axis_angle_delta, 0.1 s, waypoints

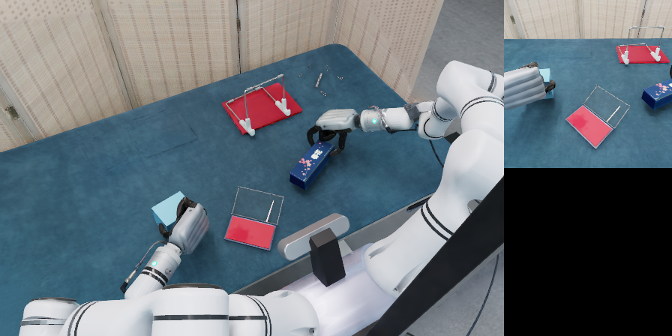R 425 -295 58, -30 56 -77, 88 47 0, 49, tips -18 90 121, -35 134 138, -34 87 88, -48 86 75, -63 84 62. L 389 161 89, 75 16 -65, 20 -98 -1, 82, tips 12 84 129, 28 155 138, 35 91 91, 42 91 65, 60 93 55. Camera -133 231 940, 53 -28 -80, -46 -89 1

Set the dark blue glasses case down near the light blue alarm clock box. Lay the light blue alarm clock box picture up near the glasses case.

right position: 0.3 0.5 0.3; rotation: -0.07 -0.30 -0.95 0.4; gripper: 3.0; thumb: 0.0 0.0 0.0; index: 0.0 0.0 0.0
left position: 0.5 0.3 0.2; rotation: -0.75 0.46 0.48 2.8; gripper: 6.1; thumb: 0.0 -0.1 0.0; index: 0.0 0.0 0.0
